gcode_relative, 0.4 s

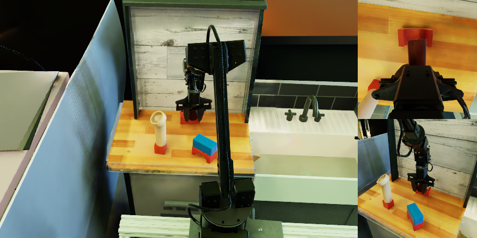R 365 73 60, 1 1 -100, 14 -99 -1, 27. Camera -416 59 723, 76 5 -65, 7 -100 0

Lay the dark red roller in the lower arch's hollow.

G91 G1 X5.1 Y2.5 Z-2.2 A0.1 B0.1 C-3.0 S16.3
